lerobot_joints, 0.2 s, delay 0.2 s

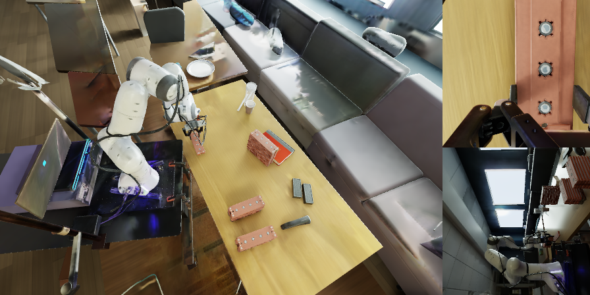R joints 40 36 10 -133 -42 154 -17, 277 344 33, 6 -23 -97, -96 -27 0, 61. Camera 379 -481 1173, 6 53 -84, 100 -10 1
{"j1.pos": 40.3, "j2.pos": 36.1, "j3.pos": 10.3, "j4.pos": -132.6, "j5.pos": -42.2, "j6.pos": 153.7, "j7.pos": -17.4, "grip.pos": 68}

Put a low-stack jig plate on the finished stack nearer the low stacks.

{"j1.pos": 30.9, "j2.pos": 28.1, "j3.pos": 11.3, "j4.pos": -137.2, "j5.pos": -36.8, "j6.pos": 151.6, "j7.pos": -25.6, "grip.pos": 22}
